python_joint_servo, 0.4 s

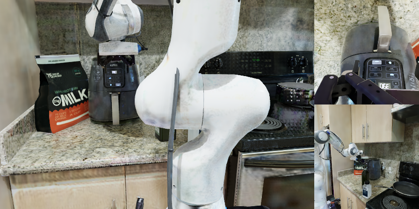R joints -11 -9 29 -130 -10 152 23, 586 187 271, 50 2 -87, -5 100 0, 85. Camera -454 139 398, 96 -11 -25, -12 -99 0
arm.servo_j([-0.187, -0.153, 0.512, -2.277, -0.174, 2.657, 0.396])
arm.gripper.move(0.085)

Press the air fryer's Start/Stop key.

arm.servo_j([-0.235, 0.016, 0.535, -2.231, -0.393, 2.744, 0.563])
arm.gripper.move(0.023)
